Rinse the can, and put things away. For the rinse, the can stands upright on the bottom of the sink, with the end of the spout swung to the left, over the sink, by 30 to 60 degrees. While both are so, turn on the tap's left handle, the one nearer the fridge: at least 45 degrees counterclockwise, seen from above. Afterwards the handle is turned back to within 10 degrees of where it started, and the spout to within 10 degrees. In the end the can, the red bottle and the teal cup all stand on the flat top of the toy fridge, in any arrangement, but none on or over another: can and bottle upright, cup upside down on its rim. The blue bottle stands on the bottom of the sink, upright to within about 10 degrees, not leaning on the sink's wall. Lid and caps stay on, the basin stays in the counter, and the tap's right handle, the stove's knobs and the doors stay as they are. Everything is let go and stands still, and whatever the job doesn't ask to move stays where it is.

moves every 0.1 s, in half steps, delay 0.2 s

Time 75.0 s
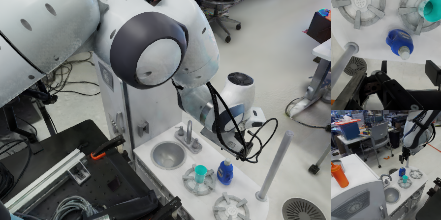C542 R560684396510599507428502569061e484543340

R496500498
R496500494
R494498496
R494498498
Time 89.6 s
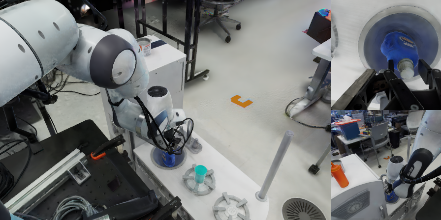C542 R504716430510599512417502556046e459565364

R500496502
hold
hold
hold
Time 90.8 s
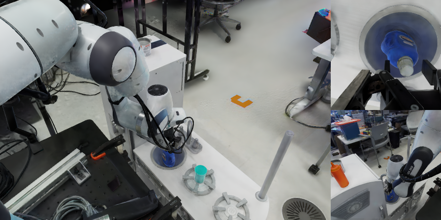C542 R504714430510599512417502556054e459562364

R489328462500500500510
R487338454
R483354450
R485394456
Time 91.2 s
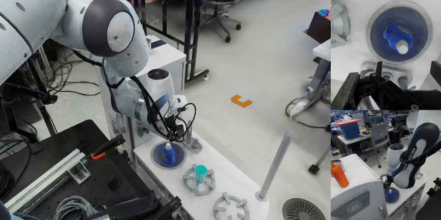C542 R505696430510599512417501556075e459545364

R487426464
R491460476
R496482486
R502494494
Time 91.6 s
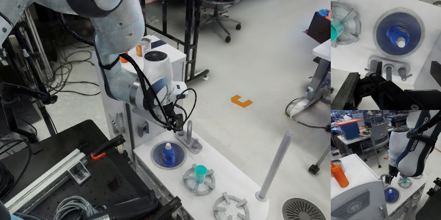C542 R503680425510599511418502557075e458528361

R506498500
R508500504
R506500506
R504500506
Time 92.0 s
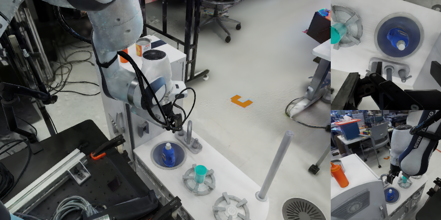C542 R502678423509599511418502557075e458525360

R502500506
R500502506
R500502504
R500502504
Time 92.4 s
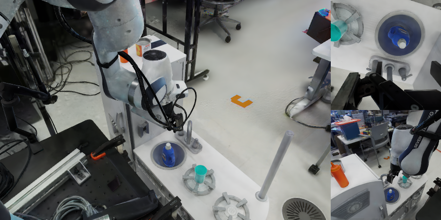C542 R502678423510599512417502556075e458525360

R500502504
R500502504
R500502504
hold
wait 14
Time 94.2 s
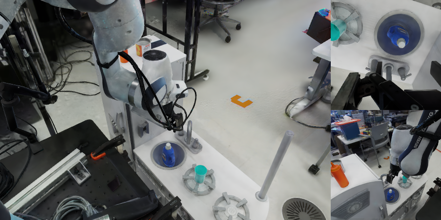C542 R503678424510599512417501556075e458526360

hold
R502502494500502502500e502500498
R510508482498510504500e508504496
R521520462494520508500e514510494
R533534441492534514500e524516491
R540546419488548520500e530524489
R542556403487560526500e538532485
R539564391487568530500e544538481
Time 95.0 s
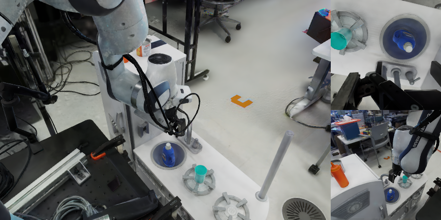C542 R506681418508599509423500564075e461527359

R531570385487578536500e551544477
R519574382489584540500e555550471
R507574388491592546500e557554467
R494572398495596550500e557558461
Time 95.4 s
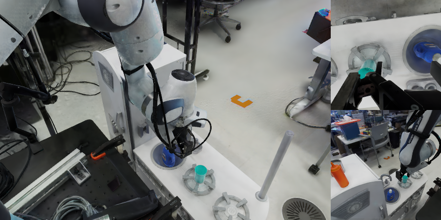C542 R512691400494600502449496586075e468532355

R486566416499600554500e557562457
R482560436505602556500e557564451
R483552460511602556500e555566447
R490542482517604556500e553566443
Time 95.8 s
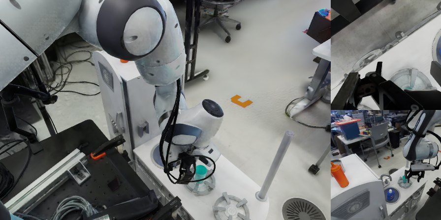C542 R511701382471595507497492600075e477540349

R502532502523602555500e549566441
R518520516529600553500e543566439
R537510527533596549500e539564437
R555502533535592543500e535562437
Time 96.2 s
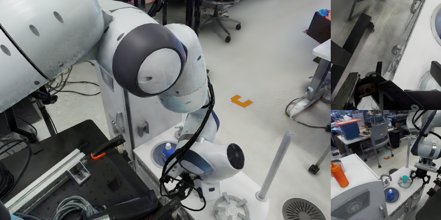C542 R509708377456583535550490586075e485549340

R573494534537588539500e529560439
R585486530539582533500e523556443
R593482524539574529500e519552446
R594480516535566523500e515548452
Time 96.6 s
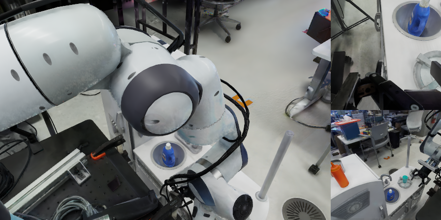C542 R514708379462567564582492557075e490556331

R592480508532558519500e511542458
R580482504528548515500e507536466
R566484502522538511500e505530476
R546488503516526508500e500522486
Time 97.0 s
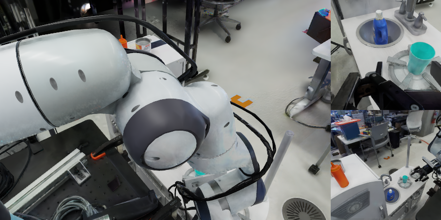C542 R529705381484548586598496521075e493563322

R528492505510516506500e498514496
R516496508506510504500
R510498508504506504500
R506498506502504504500
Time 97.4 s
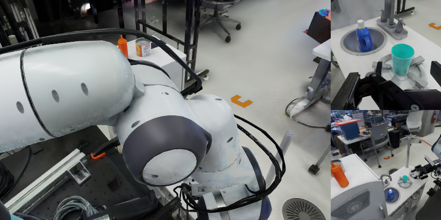C542 R535704380493541591600497508075e494566318

R506498506
R504498506
R504500504
hold
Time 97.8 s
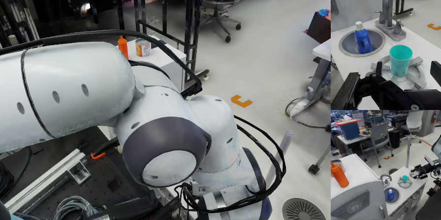C542 R535704381494540592600498507075e494566318

hold
hold
hold
hold
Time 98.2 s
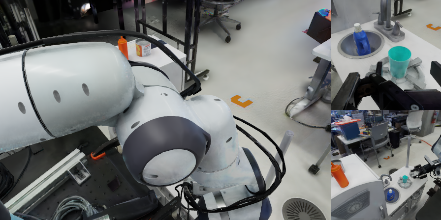C542 R536704382495539592600499506075e494566319

hold
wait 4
R498508502500500500495
R498518506500500500495
R496544518
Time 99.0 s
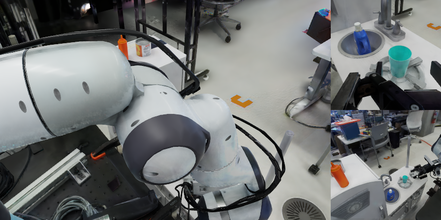C542 R536704381495540592600499506074e494567319

R495566528
R495576548
R497578562
R500566570
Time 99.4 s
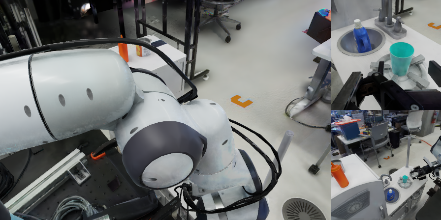C542 R535708383494540592600499507070e492571320

R506558570
R513542556
R515532540496504498500
R517522522496504498500
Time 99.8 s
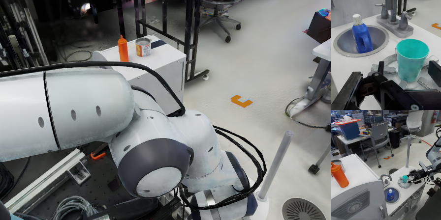C542 R532716393493538592600500508070e488581323

R518518508496506498500
R518514500496506498500
R516512498496506498500
R514510498496504498500
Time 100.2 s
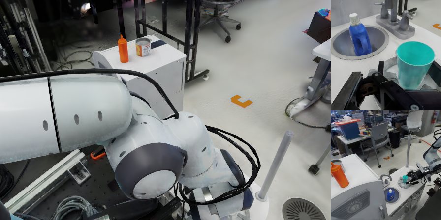C542 R532718397492538592600500508070e486585324

R514510498496504498500
R512506500
R508504500
R504502498
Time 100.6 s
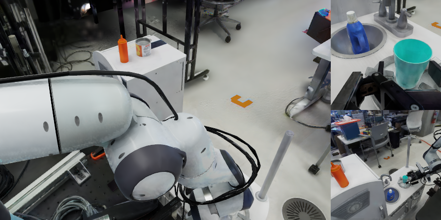C542 R534719396494539592600499507070e486586324

hold
hold
hold
hold
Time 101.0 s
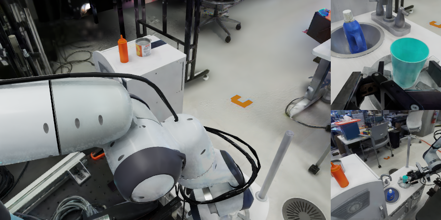C542 R535720396495540592600499506070e486587324

R496498502
R496498502
R496500502
hold
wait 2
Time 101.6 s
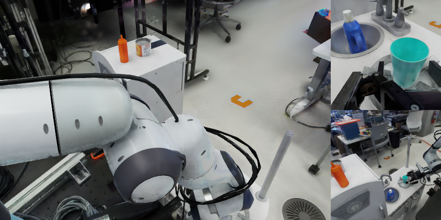C542 R535720396495539592600499506070e486587323

R498500500500500500460
R500500500500500500460
R500500500500500500460
R500500500500500500460
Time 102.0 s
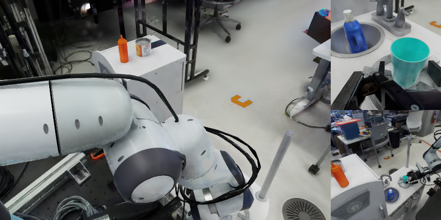C542 R534720396495539592600499506062e486587323

R500500500500500500460
R498500500500500500460
R498500500500500500460
R498500500500500500460
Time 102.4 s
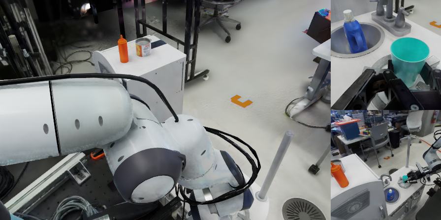C542 R534720396495539592600499506043e486587323

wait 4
R500486500
R500472500
R498434500500498496490
R498396500502496494490
R498370498509488476490
R496356496515480462490
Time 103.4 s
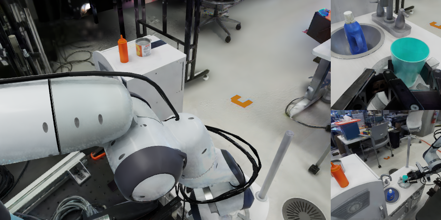C542 R535718397494539592600498507043e487584324

R490352490523468441490
R484354486530460427490
R480350484536452411490
R478346485538448403490
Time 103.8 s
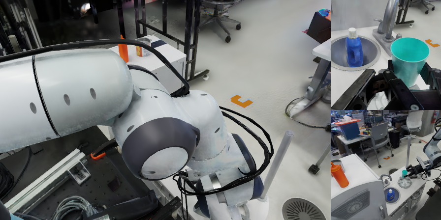C542 R537701399492534594595476517043e491571324

R474336495542450395490
R470326507547454393490
R459314521553460391490
R451306531557462391490
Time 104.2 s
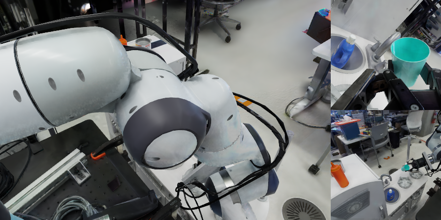C542 R536682400482522596565429528043e493560322

R445300537561466391490
R443296541563468391490
R437302547565470393490
R431308550567472394490
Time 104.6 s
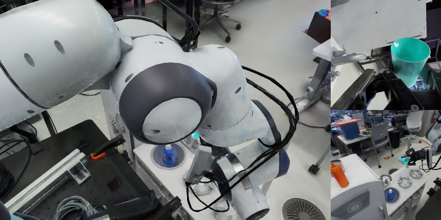C542 R531657406470507595512401511043e493547322

R412330568569478394490
R396350586572482396490
R377382605572488404490
R365408617574492410490
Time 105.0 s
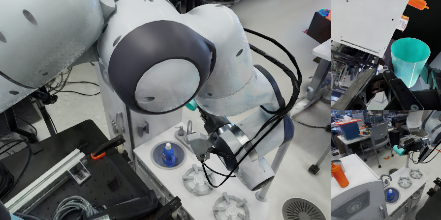C542 R524631417458494591460412476043e491536324

R365428617574494418490
R373438615572498426490
R393448606568500434490
R410456598561502441490
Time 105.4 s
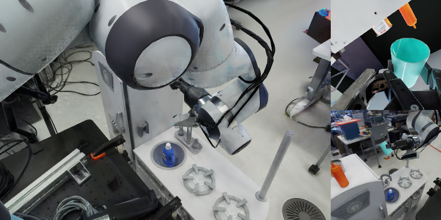C542 R504618436447484583430452447043e487533330

R426476596551502453490
R436492597541504465490
R446512593527504477490
R454528591516504486490
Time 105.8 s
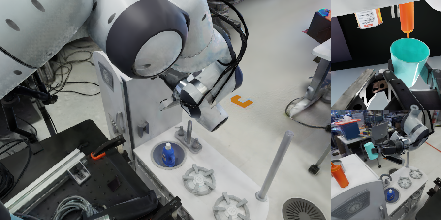C542 R487611451440478577423489437043e483534338

R470536571510504492490
R487538554506506494490
R501538532506506496490
R512538520506506498490
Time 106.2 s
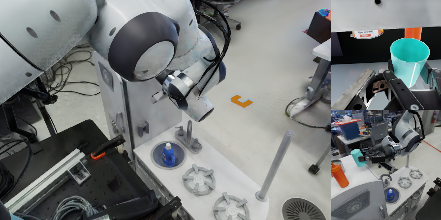C542 R478615462438476575423499436043e481540344

R516534514504506498490
R514530512504504498490
R512518512504504496490
R510508512504502496490
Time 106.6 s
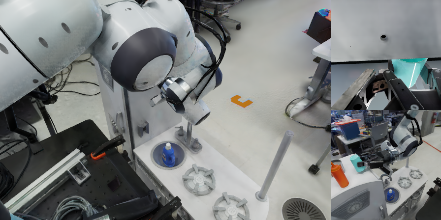C542 R477620464439476575423499437043e480546346

R508502510504502496490
R506498510504502496490
R504498510
R502498508
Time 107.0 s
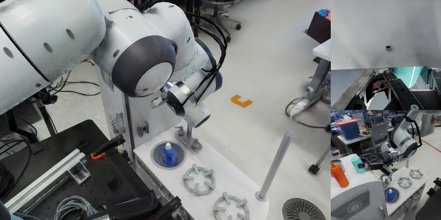C542 R478622465439476576422499437043e480548346

R502498508
R502500504
hold
hold
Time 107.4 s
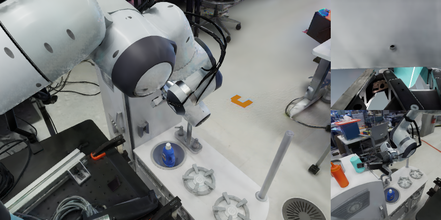C542 R478622466439475576422501438043e480549347

hold
hold
hold
hold
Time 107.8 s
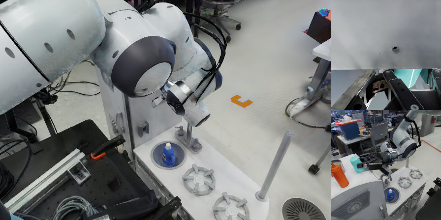C542 R479622466440476576421501438043e480549347

R498496500
R498496500
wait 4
R500498498500500500527
R500498498500500500527
R500498498500500500527
R500500498500500500521
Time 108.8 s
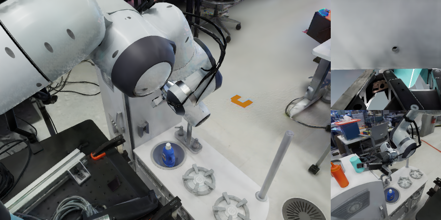C542 R478622466440475576422501438046e480549347

R500500498500500500512
hold
hold
hold
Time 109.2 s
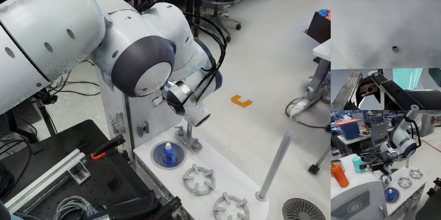C542 R478622466440475576422501438070e480549347

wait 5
R508498488
R517496476
R537492447
R554486421
R560480407
R558474401
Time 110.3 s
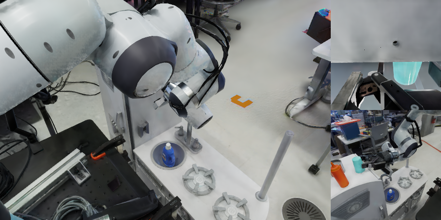C542 R480622464440475576421501438070e480549346

R540476421
R519478442
R499486468496496498500
R484490484496494498500
